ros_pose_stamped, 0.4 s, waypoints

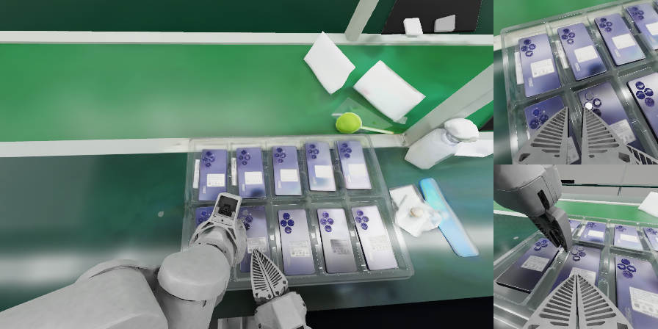R 477 -151 27, 82 25 -52, 29 -96 0, 0. L 558 -90 40, 38 -13 -91, -32 -95 0, 24. Camera 460 -100 611, 41 -6 -91, -6 -100 5
right_pose: {position: {x: 0.4765, y: -0.1514, z: 0.0268}, orientation: {x: -0.862, y: -0.131, z: -0.484, w: 0.071}}
right_gripper: {position: 0.0000}
left_pose: {position: {x: 0.5582, y: -0.0905, z: 0.0395}, orientation: {x: 0.965, y: -0.161, z: 0.205, w: 0.032}}
left_gripper: {position: 0.0241}

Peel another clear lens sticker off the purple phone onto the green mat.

right_pose: {position: {x: 0.4757, y: -0.1527, z: 0.0249}, orientation: {x: -0.864, y: -0.131, z: -0.482, w: 0.069}}
left_pose: {position: {x: 0.5580, y: -0.0901, z: 0.0365}, orientation: {x: 0.965, y: -0.161, z: 0.205, w: 0.032}}
left_gripper: {position: 0.0253}
